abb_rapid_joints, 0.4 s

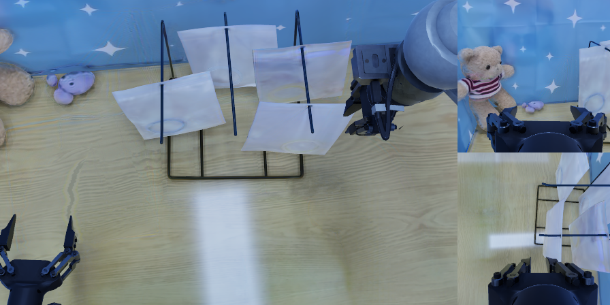R joints 42 21 -63 102 14 -39 -87, 458 -271 348, 10 19 -98, 99 -5 9, 27. L joints 98 -73 -35 -130 -12 18 3, 412 209 218, 94 -16 -28, -17 -99 1, 89. Camera 100 -44 1328, 32 -5 -95, -14 -99 0
T_ROB_R: MoveAbsJ [42.4,21.1,-63.4,102.3,13.9,-39.1,-87.5], vmax, fine, tool0;
T_ROB_R: g_MoveTo 26.8;
T_ROB_L: MoveAbsJ [98.4,-73.5,-34.8,-129.6,-12.5,18.5,2.5], vmax, fine, tool0;
T_ROB_L: g_MoveTo 89.4;

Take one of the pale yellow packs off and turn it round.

T_ROB_R: MoveAbsJ [49.0,33.2,-74.9,94.1,15.2,-40.6,-86.5], vmax, fine, tool0;
